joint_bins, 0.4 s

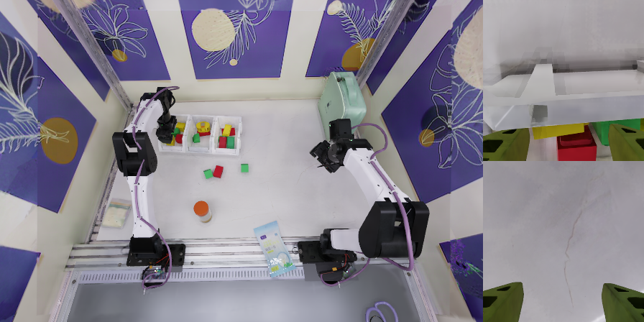R joints -1 78 57 -45 0 45, 317 -314 124, 41 -1 -91, -66 -69 -29, 50. L joints -1 138 125 -69 -8 -84, 504 321 56, 13 14 -98, 99 -10 11, 50. Camera -112 -8 853, 51 0 -86, -2 -100 -1

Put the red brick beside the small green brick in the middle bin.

128 128 128 128 128 128 138 128 124 144 112 128 129 136
